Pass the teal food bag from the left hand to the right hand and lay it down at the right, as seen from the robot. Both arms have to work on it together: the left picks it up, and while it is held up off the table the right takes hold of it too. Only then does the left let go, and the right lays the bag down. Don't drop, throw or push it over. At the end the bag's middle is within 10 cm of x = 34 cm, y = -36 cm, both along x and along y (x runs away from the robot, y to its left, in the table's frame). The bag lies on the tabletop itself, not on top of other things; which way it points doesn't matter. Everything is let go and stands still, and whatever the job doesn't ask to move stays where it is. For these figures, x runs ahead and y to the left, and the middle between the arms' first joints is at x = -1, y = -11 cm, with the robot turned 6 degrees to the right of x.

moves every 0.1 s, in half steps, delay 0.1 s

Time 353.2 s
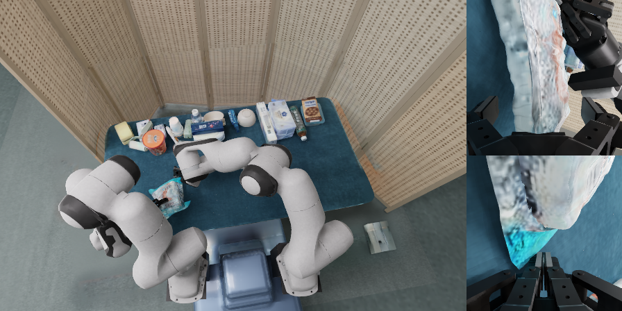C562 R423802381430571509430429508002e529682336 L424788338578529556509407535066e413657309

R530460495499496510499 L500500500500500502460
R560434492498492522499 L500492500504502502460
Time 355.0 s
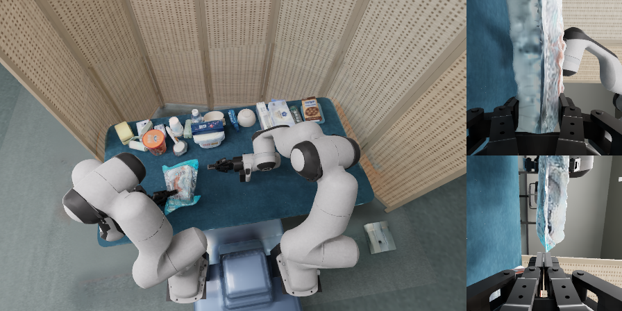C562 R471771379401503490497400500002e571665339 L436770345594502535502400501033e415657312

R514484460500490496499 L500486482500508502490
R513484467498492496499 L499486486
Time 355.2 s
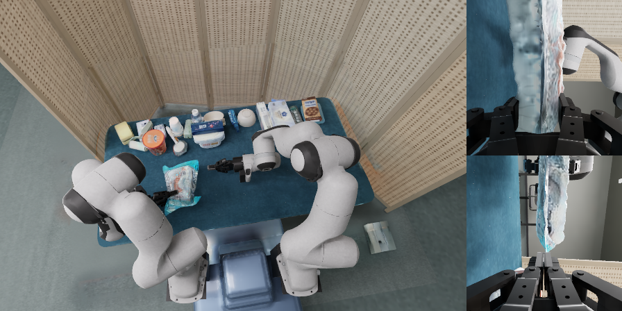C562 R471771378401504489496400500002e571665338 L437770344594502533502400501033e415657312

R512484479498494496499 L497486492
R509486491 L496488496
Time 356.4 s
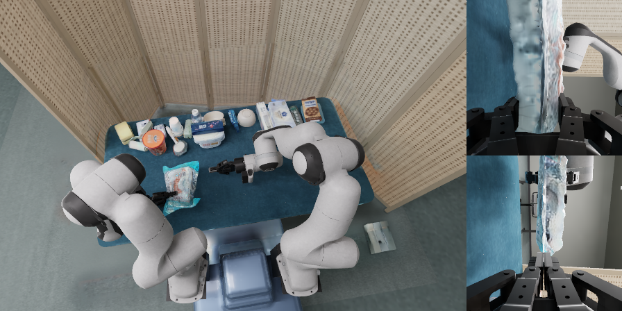C562 R473768374401506485494400500002e571661335 L436768343595502531502400501033e416656310

R496506502
R496506504
R496504504
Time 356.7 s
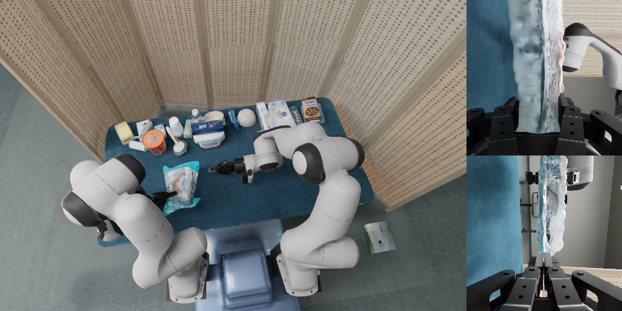C562 R473768374401505485494400501002e571661335 L436768343595502531502400501033e416656310

R499502506
R499500506
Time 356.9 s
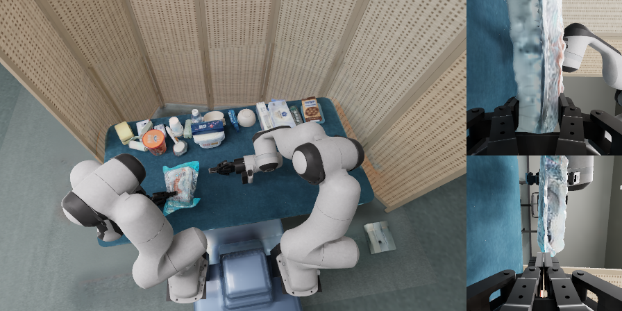C562 R473769373401505485495400501002e571662335 L436768343595502531502400501032e416656310

R499500506
R498500504
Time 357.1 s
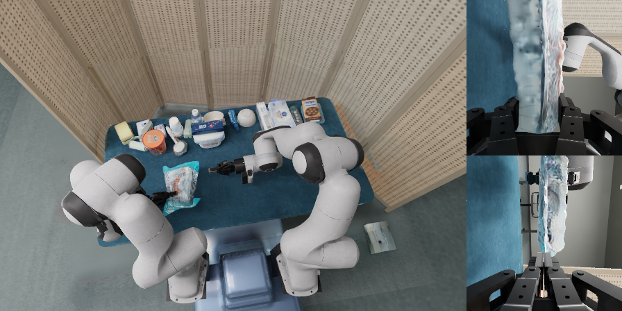C562 R473769374401505485495400501002e571662336 L436768343595502531502400501032e416656310

hold
hold
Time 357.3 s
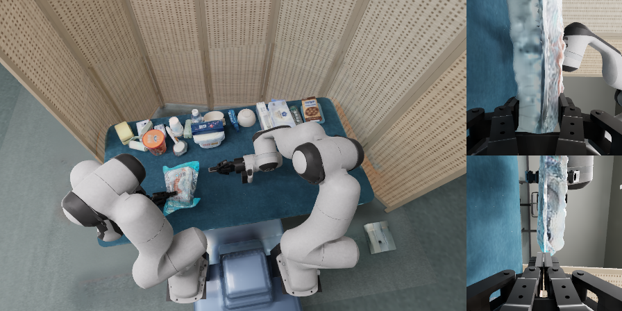C562 R473769374401505485495400501002e571662336 L436768343595502531502400501032e416656310

hold
hold
R500502500502500500540
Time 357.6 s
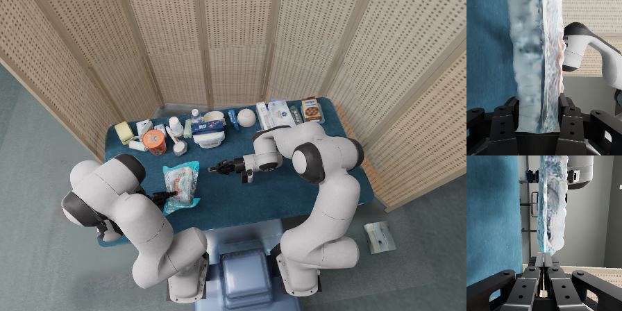C562 R473769374401505486495400501002e571662336 L436768343595502531502400501032e416656310

R500500500502500500540
R500500500502500500540
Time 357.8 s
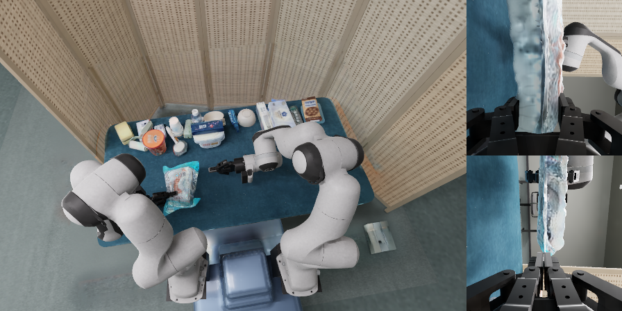C562 R473769374401505486495400501008e571662336 L436768343595502531502400501032e416656310

R500500500502500500540
R500500500502500500540
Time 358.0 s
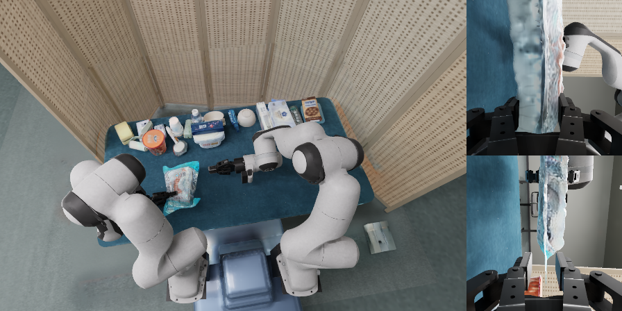C562 R473769374401505486495400500037e571662336 L436768343595502531502400501032e416656310

R500500500500500500540
R500500500500500500536
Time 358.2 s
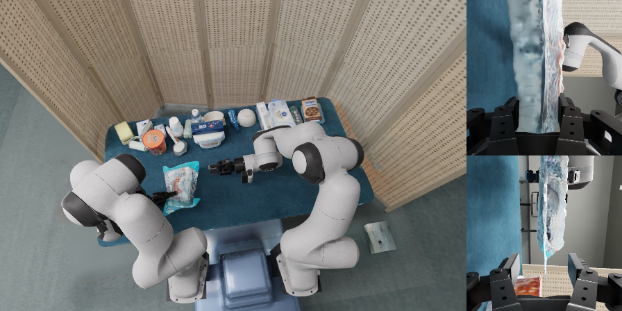C562 R473769374401505486495400500061e571662336 L436768343595503531502400501032e416656310

R500500500500500500524
R500500500500500500513
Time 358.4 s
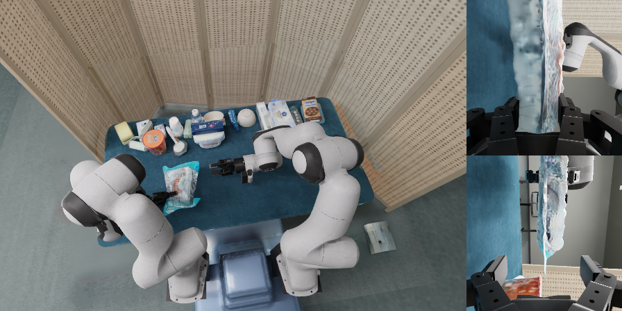C562 R473769374401505486495400500078e571662336 L436768343595503531502400501032e416656310

hold
hold
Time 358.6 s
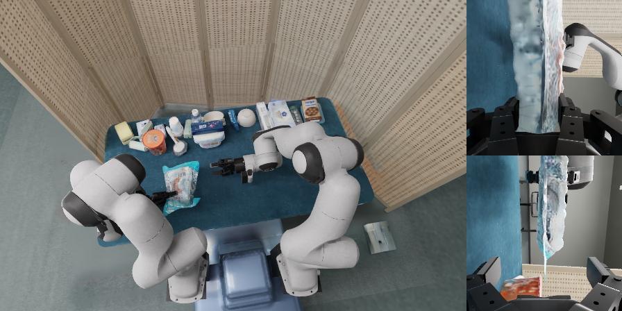C562 R473769374401505485495400500085e571662336 L436768343595503532502400501032e416656310

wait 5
R492498497
R481496496
R461492490498500498500
R440490486
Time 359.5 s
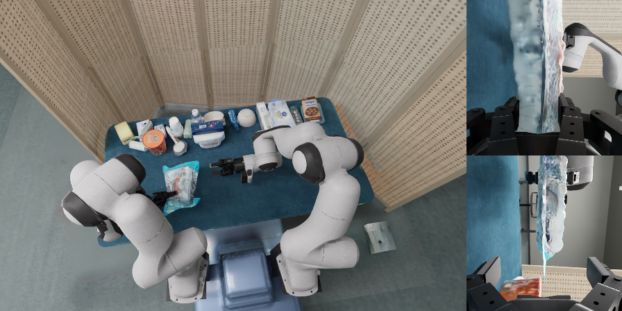C562 R472768374401505485495400500085e571662336 L436768343595503531502400501032e416656310

R422490486496502496500
R410492487494502497500
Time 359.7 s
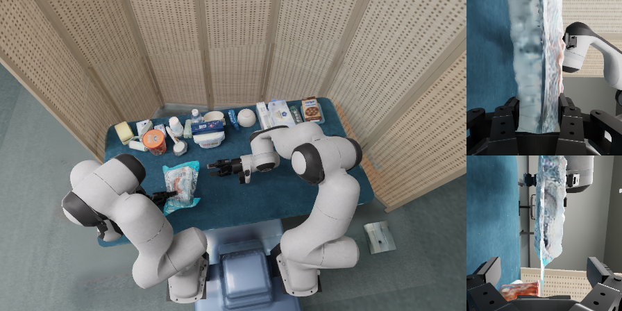C562 R468768372401505484495400499085e570662336 L436768343595503531502400501032e416656310

R406498489494504497500
R407502493494504499500
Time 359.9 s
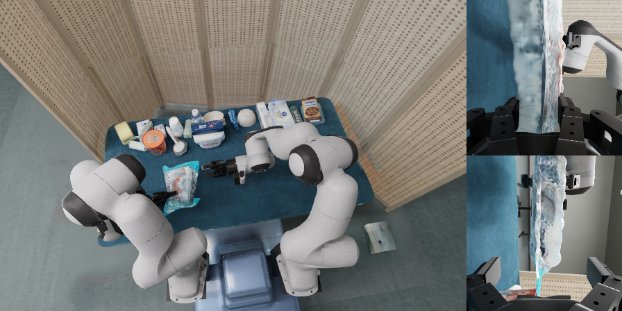C562 R462767370402506483494400499085e567662335 L436768343595503531502400501032e416656310

R413506497494506499500
R416508500494506499500
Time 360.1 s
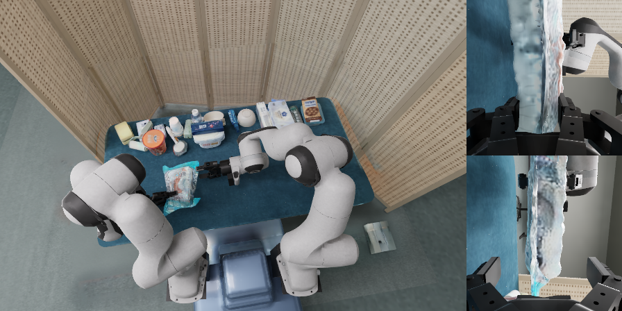C562 R455767369402506483494400499085e564663336 L436768343595503531502400501032e416656310

R434508505494506501500
R446508507494506501500
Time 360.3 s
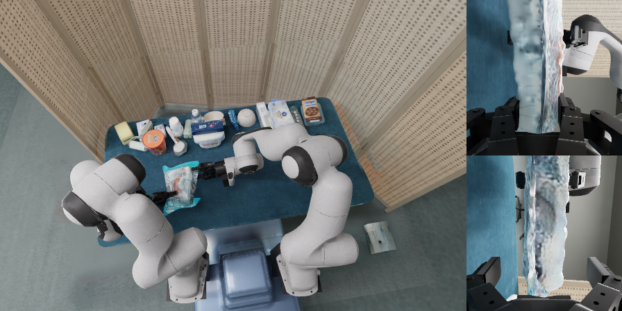C562 R449767368402506482494400500085e562664337 L436768343595503531502400501032e416656310

R469506509496508500500
R483504512496508498500
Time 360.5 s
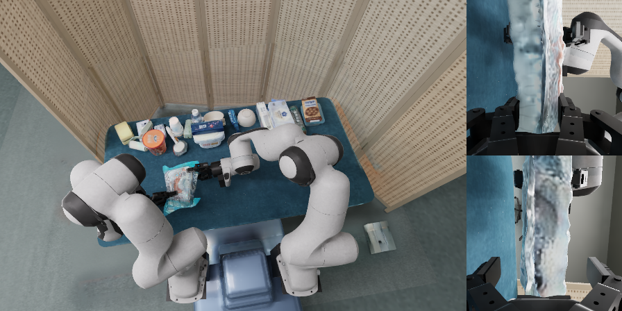C562 R445768367402506482494400500085e560666338 L436768343595503531502400501032e416656310

R491502511496508498500
R493500511498506498500
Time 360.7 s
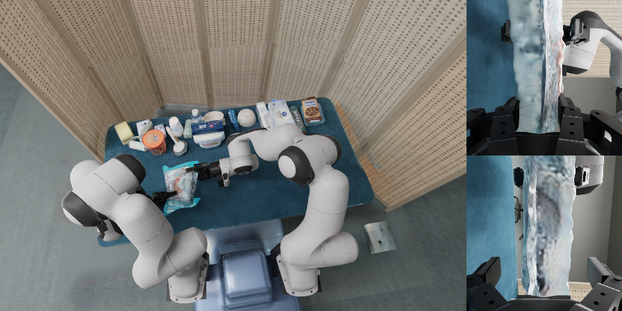C562 R445768368402506482494400501085e560666338 L436768343595503531502400501032e416656310

R493498509498506500500
R495498509498506500500
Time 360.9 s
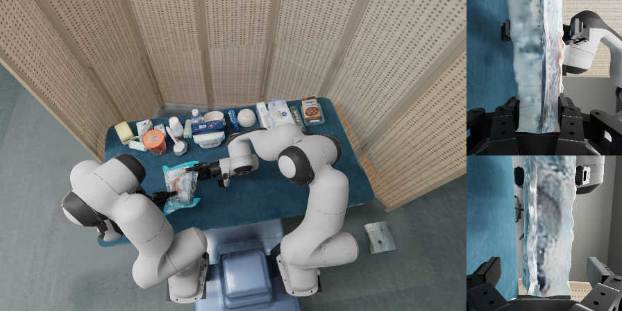C562 R445768368402506483494400501085e560666338 L436768343595503531502400501032e416656310

R494500505
R496500502
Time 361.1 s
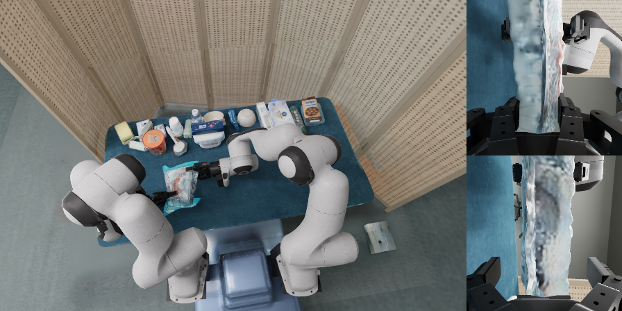C562 R445768369401506484494400501085e560666338 L436768343595503531502400501032e416656310

hold
hold
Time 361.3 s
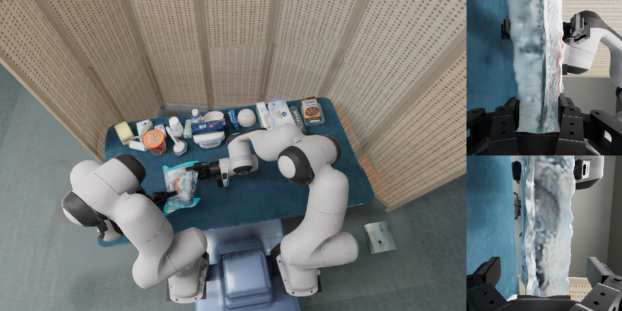C562 R444768369401506485494400502085e559666338 L436768343595503531502400501032e416656310

hold
hold
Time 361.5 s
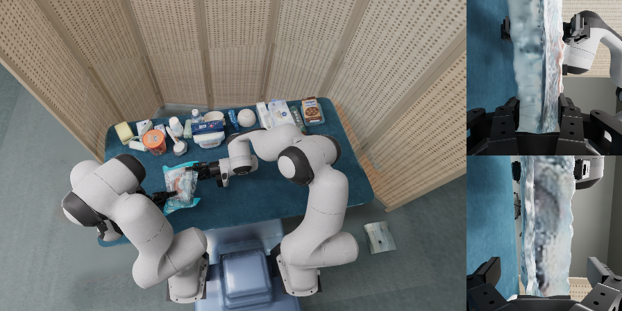C562 R444768369401506485494400502085e559666338 L436768343595503531502400501032e416656310

hold
R500500500500500500460
R500500500500500500460
